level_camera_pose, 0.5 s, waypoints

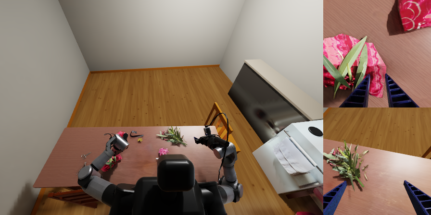R 343 944 542, -26 60 75, 95 4 30, 103. L -357 1124 459, -31 94 13, 71 14 69, 29. Camera 1168, 2 74 67, 100 -2 0
R586736385474560575595504530103 L411781365469594513571514569029

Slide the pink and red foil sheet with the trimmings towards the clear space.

L413785366469594514572514568028
